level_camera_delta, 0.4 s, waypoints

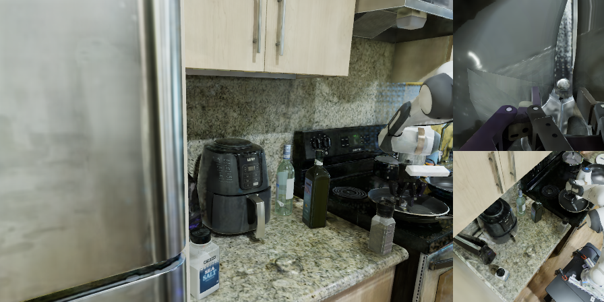R 724 434 1025, 1 100 -1, -100 1 4, 44. Camera 522, 0 21 98, 100 -1 0

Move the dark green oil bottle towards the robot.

R499481499500500500501
